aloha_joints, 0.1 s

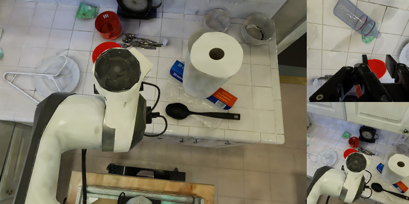R joints 11 -30 -1 -155 12 140 -7, 414 94 267, 21 18 -96, -21 97 14, 35. Camera 227 -34 860, 26 3 -97, 10 -100 0
[0.185, -0.520, -0.019, -2.712, 0.204, 2.444, -0.125, 0.39]

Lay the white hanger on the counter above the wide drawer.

[0.231, -0.420, 0.030, -2.688, 0.220, 2.536, -0.110, 0.40]
